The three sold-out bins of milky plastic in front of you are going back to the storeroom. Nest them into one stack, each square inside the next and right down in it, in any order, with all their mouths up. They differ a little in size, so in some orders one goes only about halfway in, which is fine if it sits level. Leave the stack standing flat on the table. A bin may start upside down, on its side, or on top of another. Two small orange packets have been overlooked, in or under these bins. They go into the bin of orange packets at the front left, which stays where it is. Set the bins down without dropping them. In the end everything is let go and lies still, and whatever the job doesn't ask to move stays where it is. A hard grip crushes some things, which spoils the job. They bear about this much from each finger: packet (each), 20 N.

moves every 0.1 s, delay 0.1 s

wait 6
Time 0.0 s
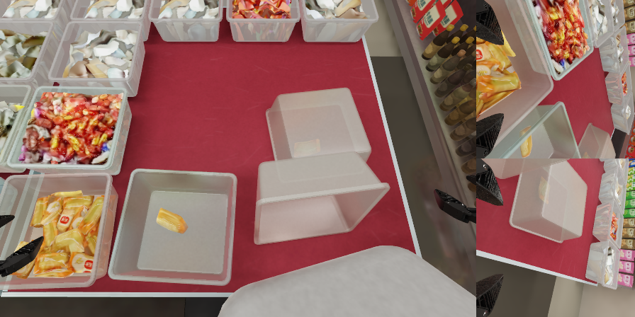C565 R629662307472557577594500535093e588657207 L381666284542557570586499450092e422645189

R492503493503499498460 L511501503499504503494
R484506486506498496460 L521503506498508505494
R470511473512497493460e473489422 L541506511497515510488e492488485
R459513464516496490476e487461375 L556509514496520513488e486483482
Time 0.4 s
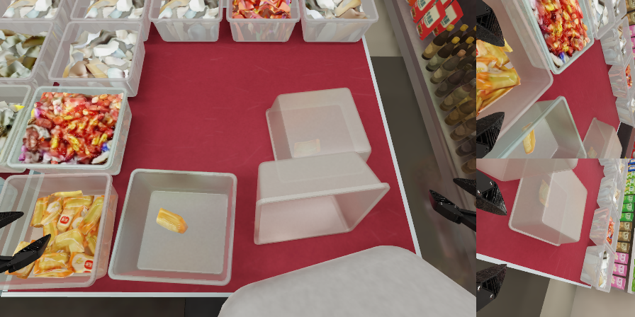C565 R623662305473549583592489537056e583653194 L388666287544562565581504441086e420644187

R446517452516492486490e492438369 L568513512493526515492
R438518450515488485500e493431399 L571515511493528515500
R434510459515485484500e495445436 L572516510494530514500
R433504466515483482500e496462463 L571518507494531513500e465476519
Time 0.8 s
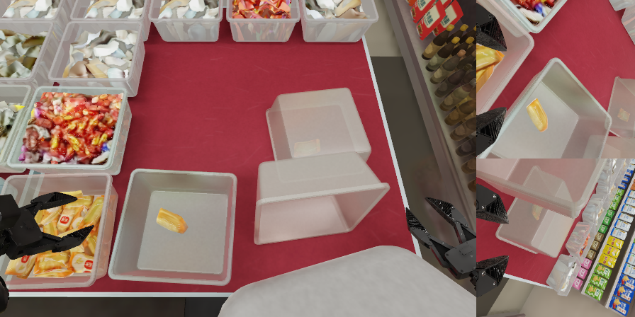C565 R605663291471533590582461541046e580638161 L412671291549576544556512418078e413638186

R437496477514481482500 L569519504494531512500e461473527
R443489486514480482500 L566521499493532512500
R447481493515479482500e524493498 L554518499495526509500
R448478496514478482500e535494501 L543513499496521507500
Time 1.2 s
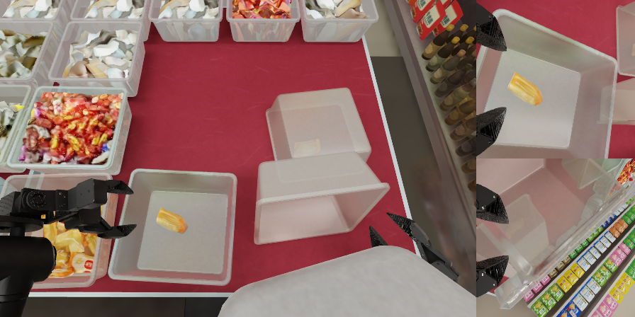C565 R579659283453522586554431548046e581630153 L438679294548586516515510402078e401630197

R446476497514476482500 L525508499498512504500
R447472500515476483500 L511504500499506502500
R451471503515478484500e540506520 L504502500e494492505
R453472503514479485500e544505525 Le494492503
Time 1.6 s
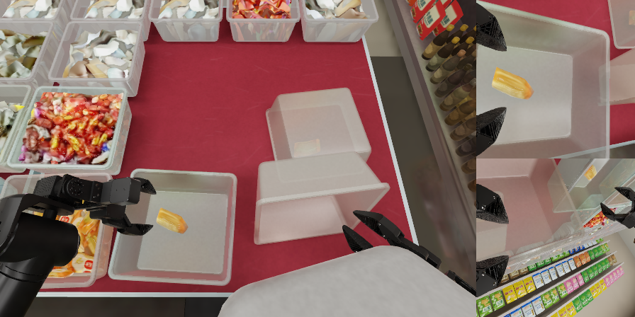C565 R558649282432521571518412543046e594630157 L447681294545589507500508400078e397627206

R464479501510483489500
R475484501507488492500
R488493501503494496500
R496497501
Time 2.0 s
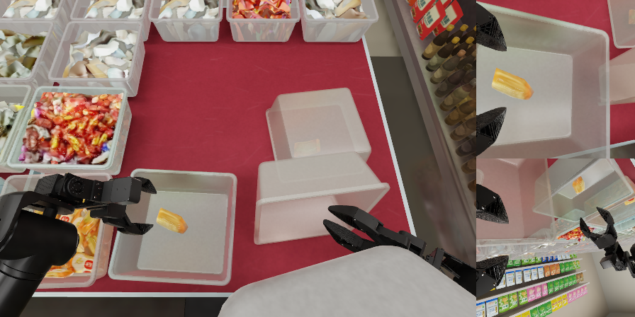C565 R545641282422523558497406533046e606632165 L447681294545589507499508400078e395625207

hold
hold
hold
R499502506 L500509499500504503500
R499503511 L501517499500508505500
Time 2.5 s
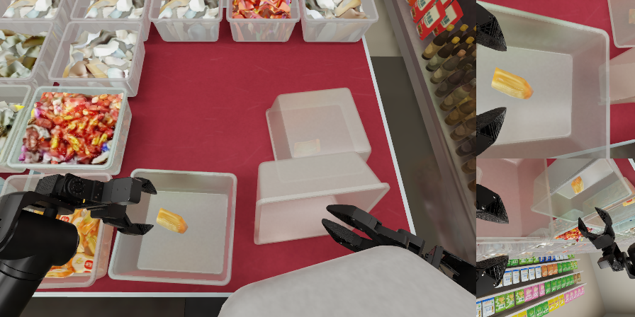C565 R545641283421523557497406533046e608634168 L447683294544590506497508400078e395625209

R498506521 L503532498499515510500
R497509528 L504543498499520513500
R496510532 L506547497498520513500
R496510532 L506547497499518511500
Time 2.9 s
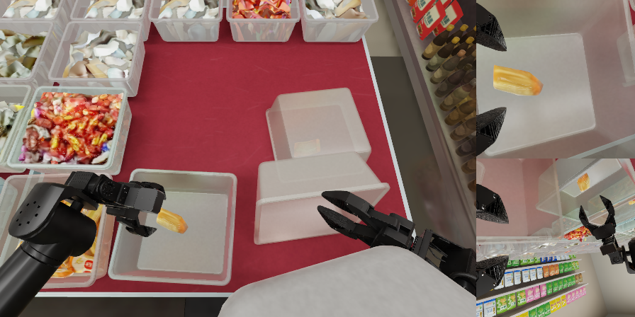C565 R544644292421523558497406533046e610637175 L448696293531595497475505403078e394624215

R497508526 L507539497499512507500
R497506520 L506533498499507504500
R498503511501500499460 L504522500499505502494
R499501505501500499460 L503515499499503501494
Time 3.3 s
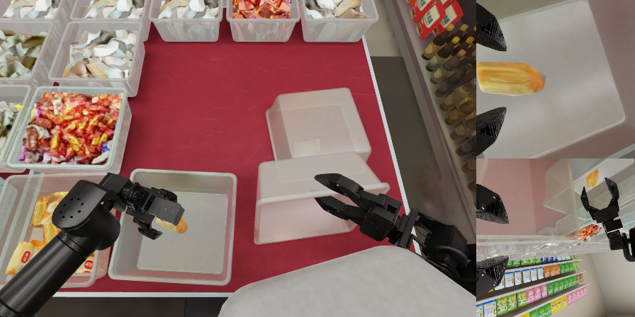C565 R542647301421523557496406533041e611642185 L449711292520598491460500408078e398629222

R500500501500500500464 L501507501500501501488
R500500500500500500483 L501502501501500500488
R499498500501500501494 L501499501501500500488
R499498500501500501494 L500499501500500500488
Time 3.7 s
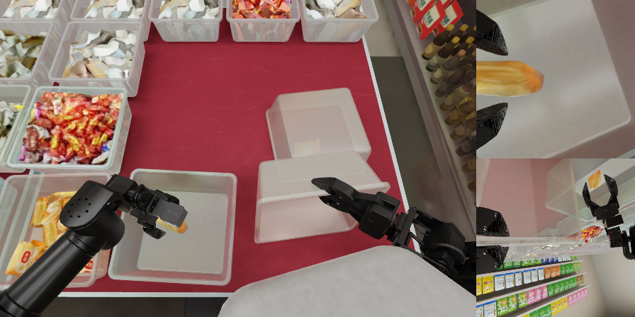C565 R542648302422523558496405532007e611642186 L450714292519598491459500409064e400630222

R499499500500500500494 L500499502500500500488
L500499502500500500488
L501499501500501500488
L500500500500500500488
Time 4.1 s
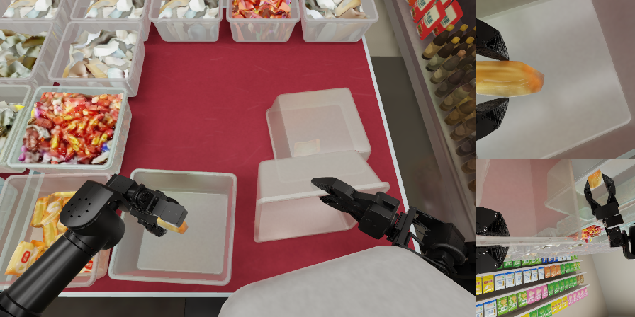C565 R542648302422523558496405532007e611642186 L450714292519598491459500409051e400630222

L500500500500500500488
L500500500500500500488
L500500500500500500488
L500500500500500500488
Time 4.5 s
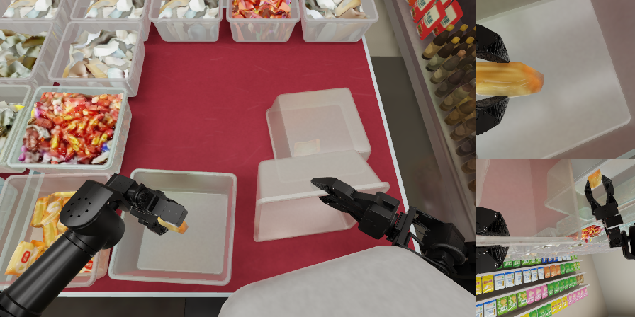C565 R542648302422523558496405532007e611642186 L450714292519598491458500409044e400630223

L500500500500500500494
L500500500500500500494
R501494500 L499491500500499499494
R501488500 L498482500500497498504
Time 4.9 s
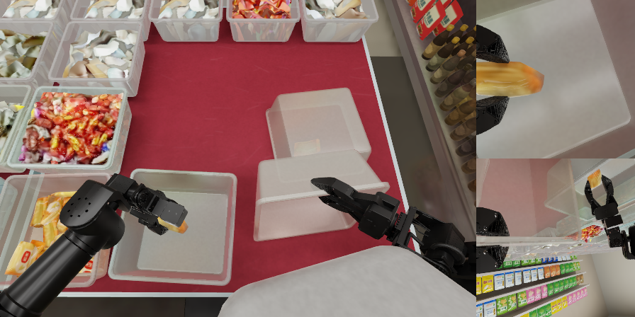C565 R542647302422523557496406533006e612642186 L450713292520598490459499409043e399629222

R501476503498500500495 L496465503501492496500
R502469505494500500495 L496453504501489493500
R502467512487499498495 L495444505502485491500
R504471518480499497495 L494441505502482489500
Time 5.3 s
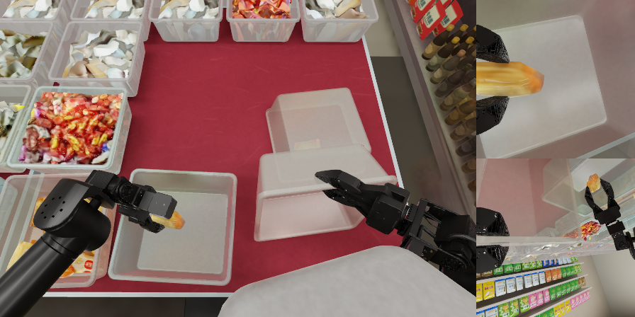C565 R543638304422532554496411546006e617640194 L449696293531595495475503403043e395624217

R503472526475500497495 L488443507503483491500
R502473533472500496495 L482445509504484494500
R496472541472500496495 L468452513505488501500
R492471548472501496495 L456459517505492507500
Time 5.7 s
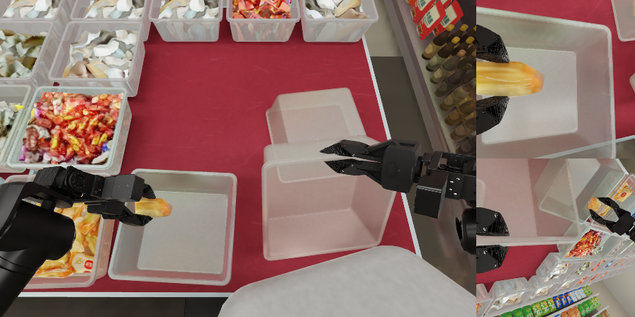C565 R544631314424553538493435576006e625635219 L444677295539592505495507400043e391619210

R477477544473501497495 L443469517504495511500
R464483540474502498495 L436476517503497512500
R449496526477502498495 L432487511501496509500e491479497
R442506517479503498495 L430495507500496507500e493481495
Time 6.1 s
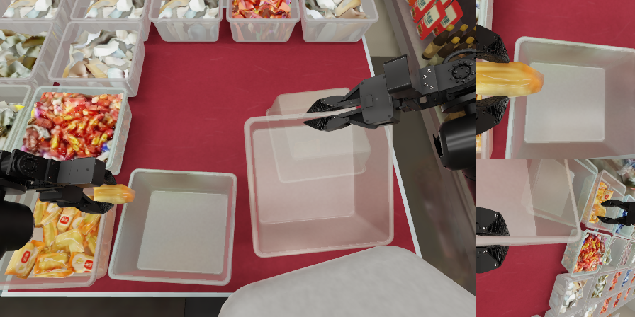C565 R533625330427567515494472596006e617623256 L421666300526596511500511401043e389613209

R438515505482501499495 L429506499497496504500
R439519500486502499495 L430512495496496501500
R439523495488503499495 L433519492495496499500
R439523492488502500495 L435524490494496498500e494481510
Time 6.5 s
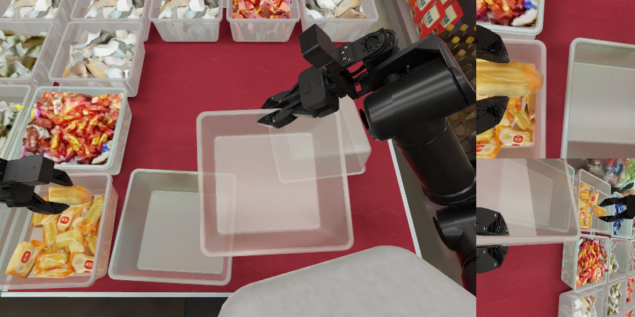C565 R505633331429570500498498600006e595620273 L390670299522597507504506400043e387607209

R440524490489502500495 L450533491495497498500e493478515
R442525491490503500495 L461541490495498500500
R441526488490502500495e456502505 L479550491496500501500
R442528487490502500495e456501502 L490553494497502503500
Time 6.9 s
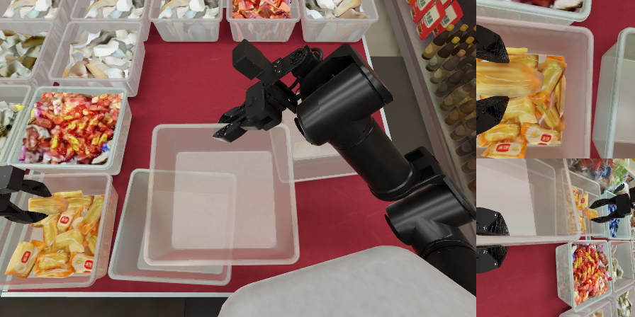C565 R481643326429570493502513599006e577621276 L374685297523597504507503400043e385602215

R446526487491502500495 L497547494497502503500
R447524487491502500495 L497539494497502502500
R462518491493502500495 L501525499
R475511497496502499495 L504514503
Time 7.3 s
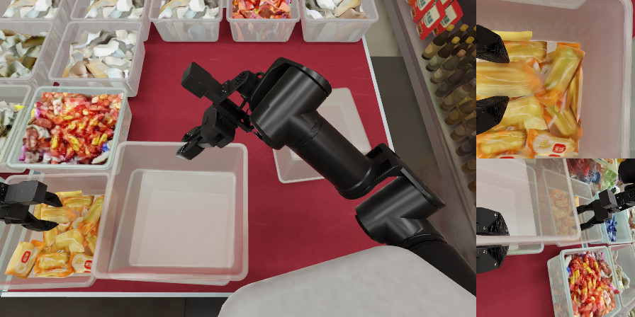C565 R462652321428568487504523597006e566618278 L373700294520598500504500400043e386603220

R489506500 L500503503500499500517
R499502502 L501501501500500500517
R501500502 L501500501500500500513
L501500501500500500505
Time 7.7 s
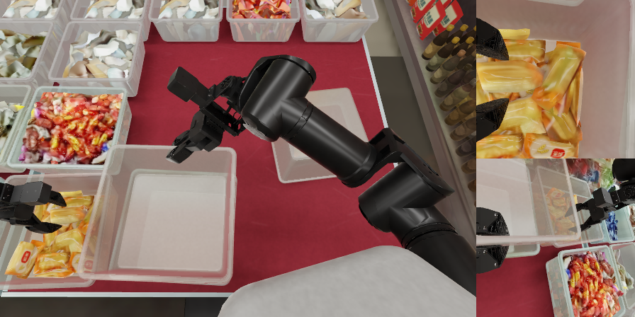C565 R457654320429569486506525597006e565612281 L373703295521598500504499400056e387606221

hold
hold
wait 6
R499500500 L500490500
R499501500 L500481500501500499500
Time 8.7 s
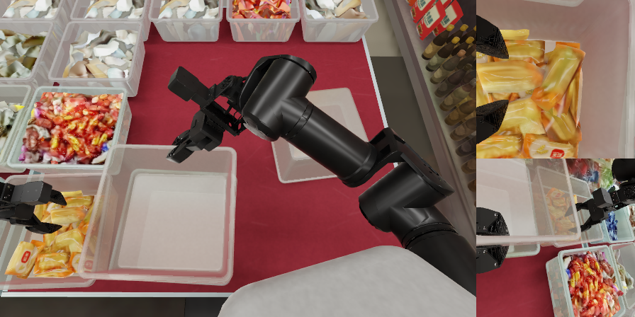C565 R457654320429569486506526596006e565612281 L374702295521598500505499400059e386604221

R500505499500501499495 L498463501501499499500
R500510498501502498495 L498457500500499499500
R500508497 L497469500
R499514496e504499501 L499470501502498499500
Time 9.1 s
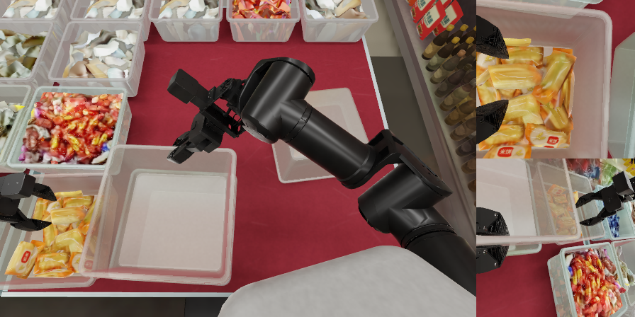C565 R457656320429570488508525597006e565613280 L373689295523597500505499400059e384596219

R500523498e505501500 L500462501502497498500
R504536501 L501466506503498498500
R503540500 L500478506
R502541498 L500491501
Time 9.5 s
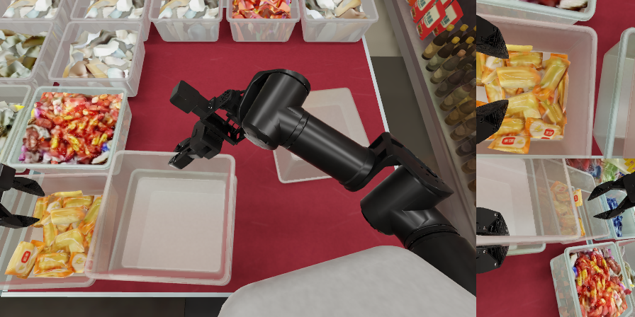C565 R457665320429569488507524597006e566614280 L373677295524597502507500400059e384599213

R502539497 L500497501
R502533498
R501528497
R500518498
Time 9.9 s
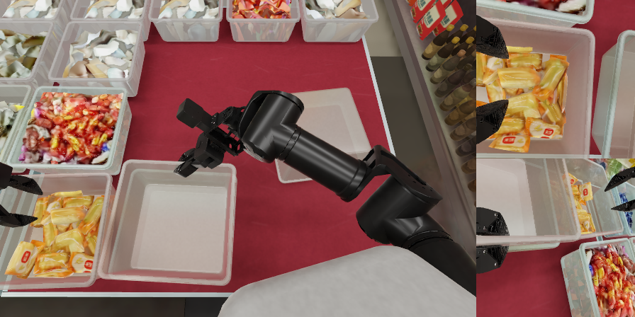C565 R457678320429569488508524597006e566619277 L373676295524597502508501400059e384600213

R500512497e500497501
R500506498500500499527e501496503
R503504501500500498527
R502503501500500499521
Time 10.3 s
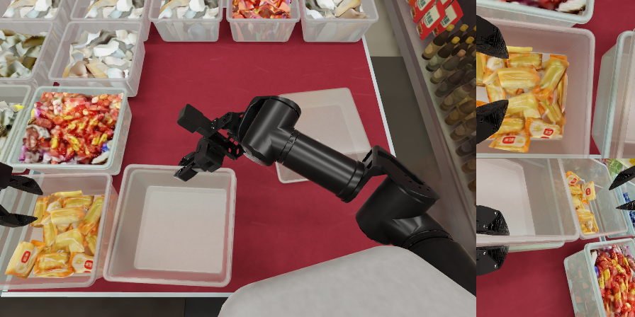C565 R457681319429569488508525596017e566619277 L374676295524597502508501400059e384599213

R502504500500500499508
R502505500
R502505500
R502504500
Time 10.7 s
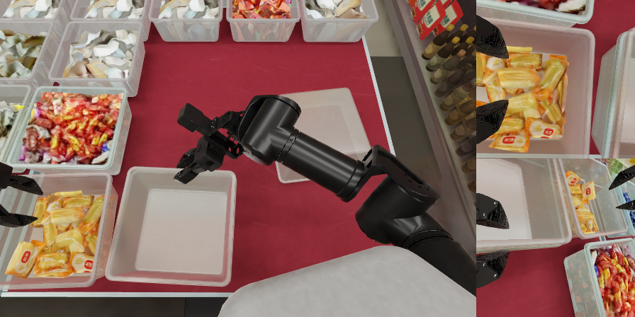C565 R457681320429569487508525596031e565619277 L374676295524597502508501400059e384599213

R502503500
R501502500
hold
hold
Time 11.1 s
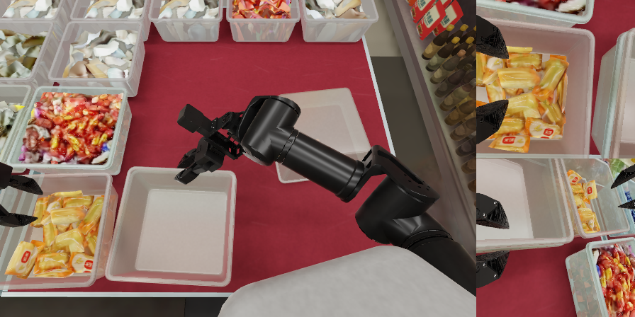C565 R457682320430570488508525596031e565619277 L374676295524597503508501400059e384600213

hold
R500493501 L510498502500498497533
R500486502 L521496505501497495533
R502471506501500501540 L542492510501496491525
R506463508501500501540 L557488514501494488510
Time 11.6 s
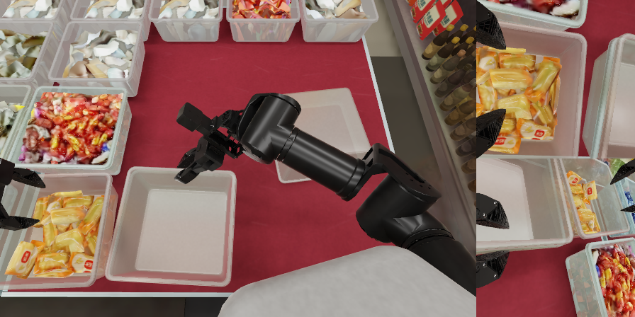C565 R458678320430571487508526596040e568617278 L382674298531595505513501401090e385601212

R522467510502500501540 L567488515502493488500
R537475508502500501534 L571490514502493487500
R557488508502500500522 L573491514502493487500
R565494507503500500513 L572492514501493489500
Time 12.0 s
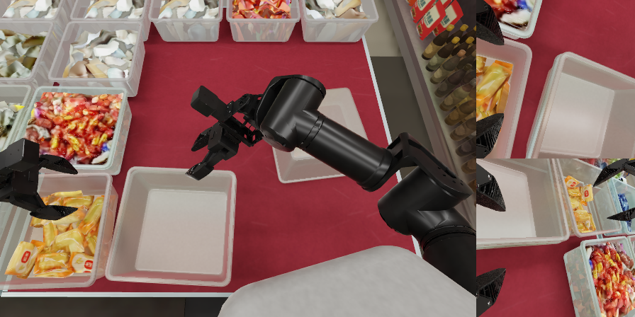C565 R472668323430570489508523597088e580614279 L409669305547587513527500404092e385604211

R570499507503501500505 L574495512501494490500
R569500504502500500500 L573497511502495491500
R570501505503501500500 L573500510502495491500
R571502506503502500500e548502473 L574502510502495492500
